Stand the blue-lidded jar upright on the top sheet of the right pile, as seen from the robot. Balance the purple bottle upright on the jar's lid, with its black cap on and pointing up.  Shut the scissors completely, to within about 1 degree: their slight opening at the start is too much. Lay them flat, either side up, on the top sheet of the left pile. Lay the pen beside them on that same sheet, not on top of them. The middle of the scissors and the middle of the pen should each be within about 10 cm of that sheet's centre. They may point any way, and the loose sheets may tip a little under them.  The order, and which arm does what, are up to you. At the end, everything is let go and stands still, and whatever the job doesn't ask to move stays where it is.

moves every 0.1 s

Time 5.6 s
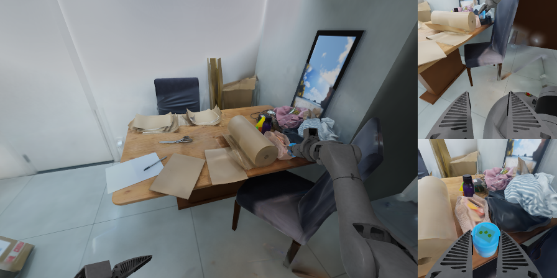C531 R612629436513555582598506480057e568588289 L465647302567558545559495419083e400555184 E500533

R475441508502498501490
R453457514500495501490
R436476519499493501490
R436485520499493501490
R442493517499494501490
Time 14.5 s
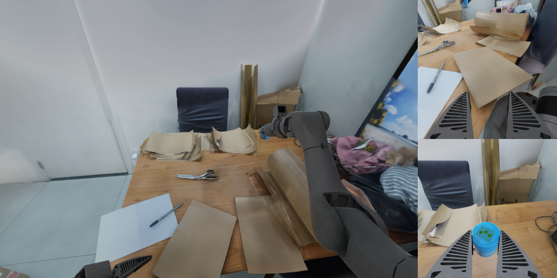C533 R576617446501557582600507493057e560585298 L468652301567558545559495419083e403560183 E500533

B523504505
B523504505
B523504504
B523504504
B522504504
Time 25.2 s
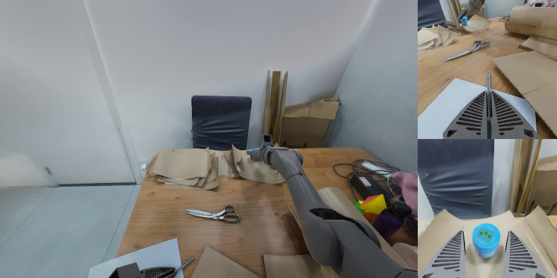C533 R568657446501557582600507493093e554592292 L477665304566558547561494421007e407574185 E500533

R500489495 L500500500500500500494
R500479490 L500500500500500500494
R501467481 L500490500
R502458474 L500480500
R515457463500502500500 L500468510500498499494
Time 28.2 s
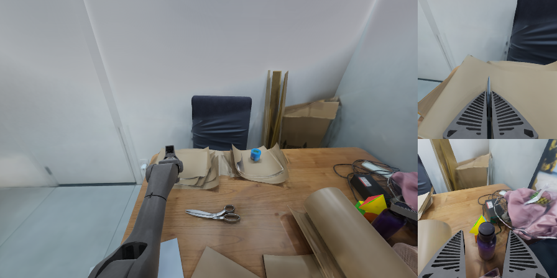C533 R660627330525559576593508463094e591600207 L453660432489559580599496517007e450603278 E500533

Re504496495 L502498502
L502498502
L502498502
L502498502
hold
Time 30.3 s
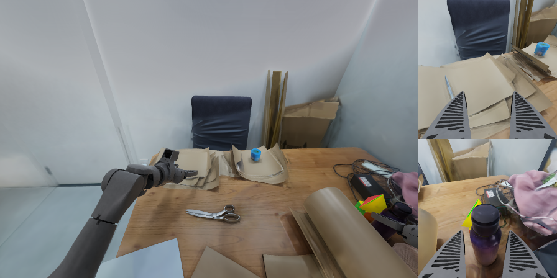C533 R664650339525560576593508463094e590601209 L478648405537558573591494459098e420603263 E500533

R500499504 L526499467500525501500
R500498503 L525499468501525502500
R500499502 L526500469501525501500
R500499502 L525501470501525501500
R500499502 L525501471501525501500
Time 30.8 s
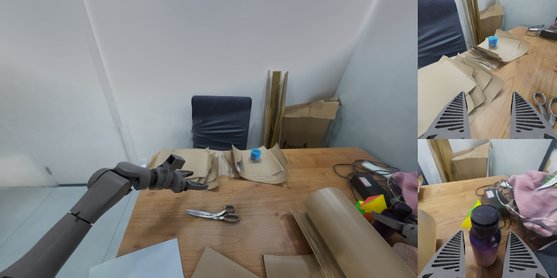C533 R664650339525560576593507463094e590602209 L496648384567558546560494420098e403592265 E500533

R499499502 L526501471501525501500
L525501472501525500500
L524502473501524500500
L524504475502524501500
L525505476502524501500
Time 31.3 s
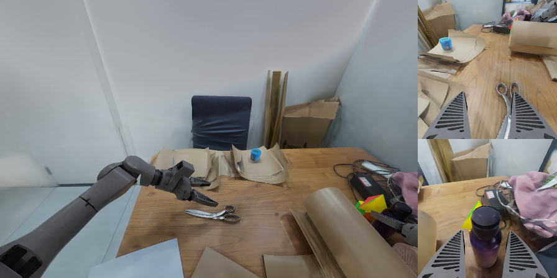C533 R664650340525559576593507463094e590602210 L510651364580558512519493402098e402584276 E500533

L524504477502523501500
L521502482502519500500
L519501485502516500500e512485529
L514501489501512500500e508484525
L507497498501508500500
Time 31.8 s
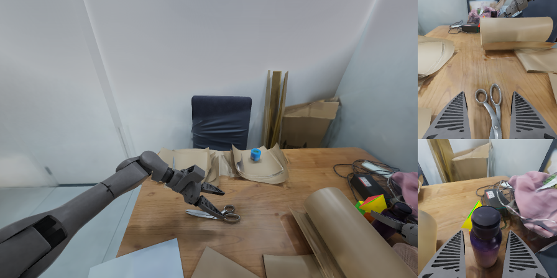C533 R664650340525559576593507463094e590602210 L519654354580558489491494401098e408580289 E500533

L503497500501504500500
L503498500
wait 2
L501500498
L501500498
L501501499
hold
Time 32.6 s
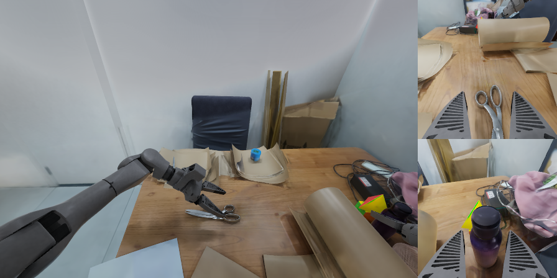C533 R664650340525560576593507463094e590602210 L520653354580558487488494401098e409579291 E500533

hold
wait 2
R500500500500500500460 L504505499
R500500500500500500460 L507510499
R500500499500500500460 L513516500
R500500499500500500460 L516520500e509500508
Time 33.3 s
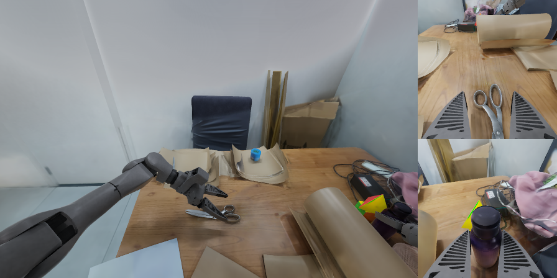C533 R664650340525560576593507463065e590602210 L523659352580559486487494401098e412580291 E500533

R501500499500500500460 L516519500e509498508
R501500499500500500460 L513512505501498499500
R501491499 L511507504
R501483499 L509507500
R500475501 L504504500
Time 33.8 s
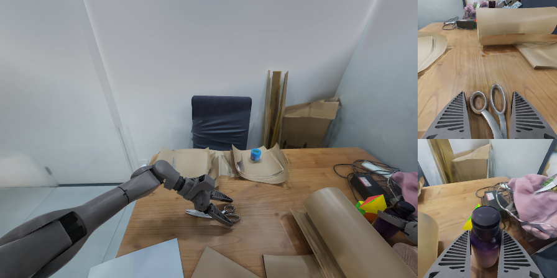C533 R664647339525560576593507463065e591601210 L528665352580558487489494401098e416581294 E500533

R499472501 L502502501e499494505
R499475502 Le498492506
R499481502 L498496507
R499490502 L499496505
R500495502 L500497503
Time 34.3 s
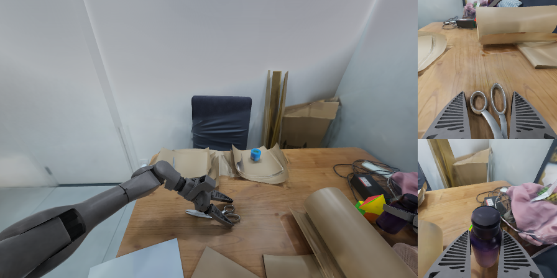C533 R664638339525560576593507463065e594601211 L528665352580559488489495401099e415579295 E500533

R499498502
R499498501
R499498501
R499498501
hold
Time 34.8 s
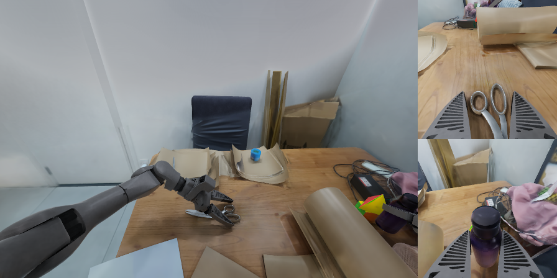C533 R664637339525560576593507464065e594601211 L528665353580558488489495401099e415579295 E500533

hold
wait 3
R500489500502500499490 L500499500500500500460
R500478500503500499490 L500499500500500500460
R499463500506500498490 L500499500500500500460
R499452500508500497490 L500500500500500500460
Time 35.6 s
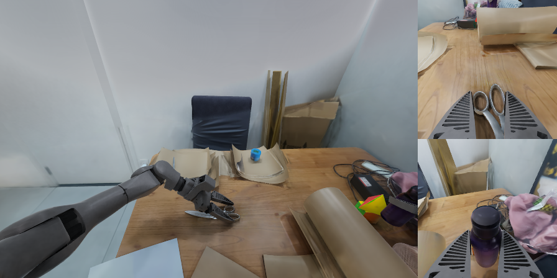C533 R665625340527554580593507464065e594601212 L528665353580558488489495401069e415579295 E500533

R485452515508498497490 L500500500500500500460
R472458528507497498490 L500500500500500500460
R462467541507496498490 L500488500e493491503
R458474547506496498490 L500477500e488486502
R456483549504496500490 L494461511501497500490
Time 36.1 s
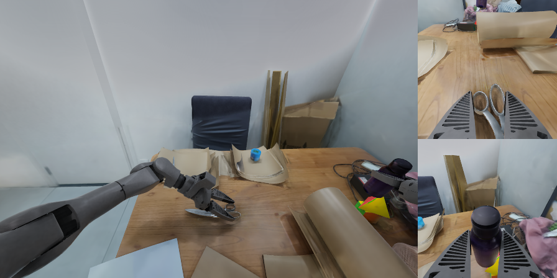C533 R649610357524544586595508469065e592604222 L529659353581558488489494401069e412576295 E500533

R456487550502496500490e504505536 L490455516500494500490
R455491550501496500490e505502536 L480468533500485501490
R458494549500496499490 L472484546500477501490
R458495550501496500490 L466495550500474501490
R458494551501496500490 L466498549499474501490
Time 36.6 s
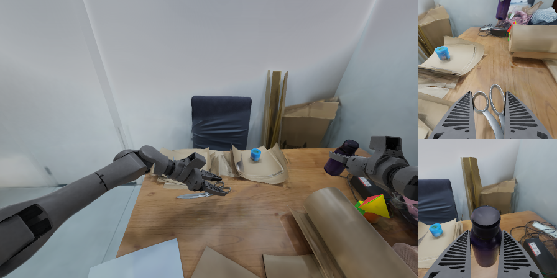C533 R628608379518544588597508476065e592606239 L520646372580558512518495402069e403572290 E500533

R459496551501497499490 L467499550499474500490
R460496550501497499490e498496536 L468499549499474500490
R460497550500496500490e499492540 L469500549499474500490
R461498550498496500490 L471500548499475500490e512519495
R460500551496497500490 L472502549499475499490e518522499
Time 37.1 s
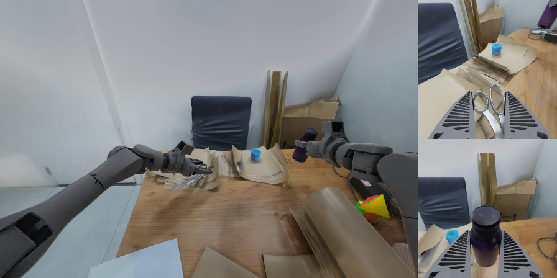C533 R603611406511547587598507484065e588604262 L501644406564558551565496424069e404577287 E500533

R460500551496497500490 L472507548499474500490
R459500552496497501490e490479551 L472508549499474500490
R460502551495497501490e491476549 L474505549499475499490
R462501552496497500490 L473504551499475498490
R460500552496496501490 L474503552500475498490
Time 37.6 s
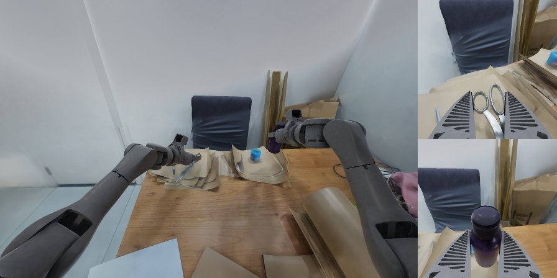C533 R581616429505556582599507490065e581595285 L483647434534559573592495461069e418583292 E500533

R461504549496496501490 L475503551500475499490
R464506546497497501490 L476500551501476500490
R476515532 L485507541501484499490
R488523519 L492515530501491499490
R496526509 L494517519501496500490
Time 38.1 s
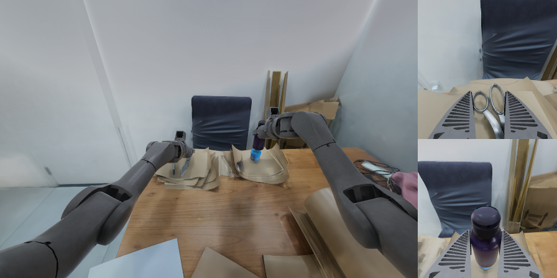C533 R568624445501559580599508493064e574586297 L472654453511559580599494490069e434578304 E500533

R497521505 L498514512
R499512502 L500506507
R499507499 L501499503
R500504499 L502496502
R500504499 L501498501
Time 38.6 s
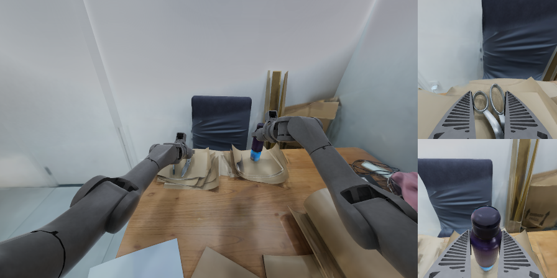C533 R568628446501559581599508493064e573587297 L472657456511559580599494491069e438574307 E500533

R500504499 L499499501
R500504499
R499503499 L501498501
R499502499 L501498501
hold
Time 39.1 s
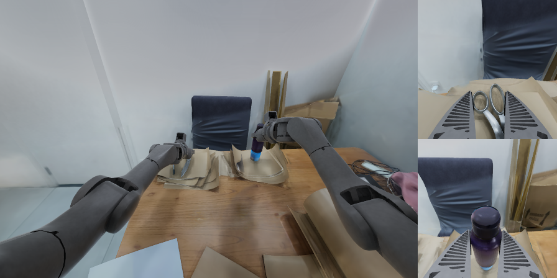C533 R568629446501559580599508493064e573587297 L471657456511558580599494490069e438574307 E500533

hold
hold
hold
R500500500 L500501500
R500501500 L500502500
R500502500 L500502500
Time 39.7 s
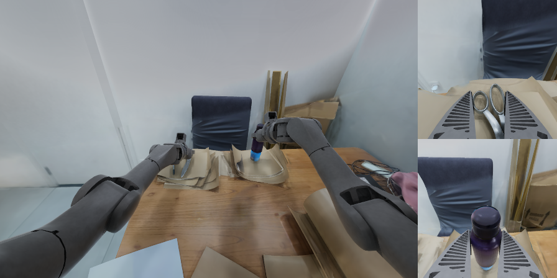C533 R568629446501559581599508493064e573587296 L471657456511558580599494490069e438574308 E500533

R501503500 L500502500
R500503500 L500502500
R501503499 L500502500
R501503499 L500502500
R501503500 L500502500
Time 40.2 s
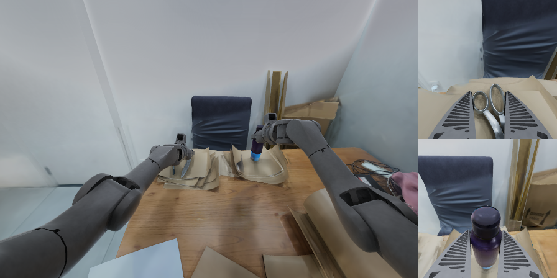C533 R568630446501559580599508493064e573588296 L471659456511558580599494490069e439573308 E500533

R501502500 L500502500
R501502500 L500502500
R501502500 L500503499
R500500500 L500500500
R500500500
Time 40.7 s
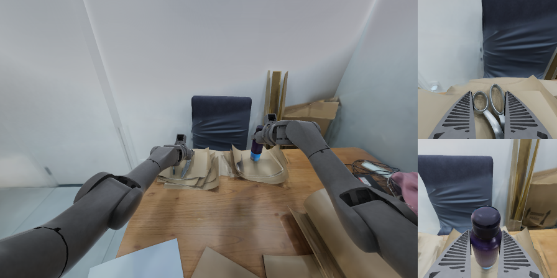C533 R568631446501559581599508493064e573588296 L471659456511558581599494490069e439573309 E500533

hold
hold
L500502499
R500500500500500500540 L500501499500500500520
R500500500500500500540 L500500500500500500520
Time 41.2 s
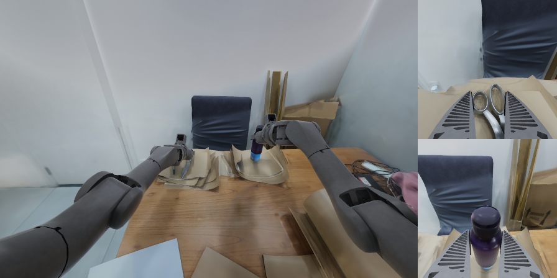C533 R568631446501559580599508493081e573588296 L472659456511558581599494490076e439573308 E500533

R500500500500500500538 L500500500500500500519
R500499500500500500512
R500498493 L500490497
R500497485 L500481495
R500499472 L495474483
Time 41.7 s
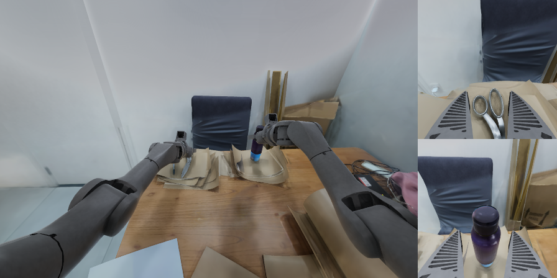C533 R568629443501559581599507493105e573590293 L472652455511557581599495490086e436577305 E500533

R499500464 L494470473
R498500456 L491479458
R498499452500499500500 L490490447
R498499454502499500500 L490497443
R498499457504500500500 L491498444
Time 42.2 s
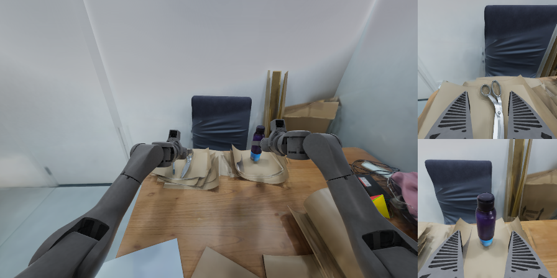C533 R568626423501556583599508493105e577600279 L467641435511557581599495491086e424592287 E500533

R498499463503500500500 L493498452
R498499468502500500500 L494499458
R499500477502500500500e513507477 L496500469
R498501482e514504482 L497501477
R501501491 L499502488
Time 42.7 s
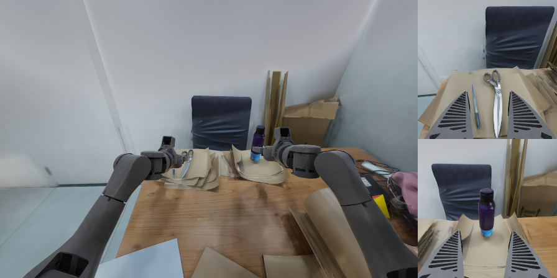C533 R567625412502553585599508493105e580605266 L465640420511558581599495490086e420598275 E500533

R501500496 L500502495
L500502498
L500502498
L500501498
L500501498
hold
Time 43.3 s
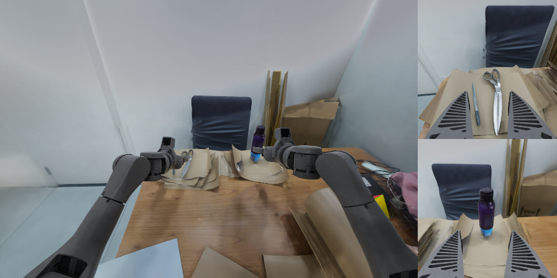C533 R567625411501553585599508493105e581605266 L465640419511558581599495490086e420598274 E500533

hold
hold
hold
hold
hold
